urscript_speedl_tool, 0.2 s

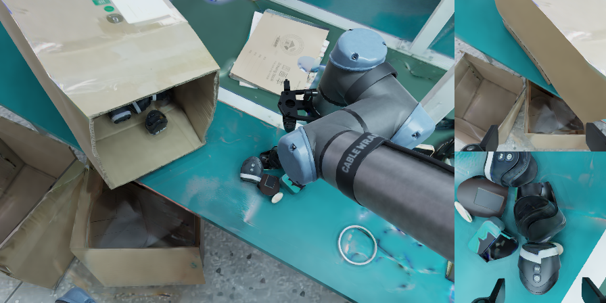R 209 683 379, 0 100 1, 1 -1 100, 77. L -393 336 247, -5 88 47, 100 2 6, 88. Camera 756, 2 88 47, 100 -3 0

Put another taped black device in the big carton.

speedl(in_tool([-0.005, -0.002, 0.049, 0.00, 0.00, -0.06]), a=5) # right
rq_move(31) # right
speedl(in_tool([0.000, 0.000, 0.000, 0.00, 0.00, 0.00]), a=5) # left
rq_move(0) # left
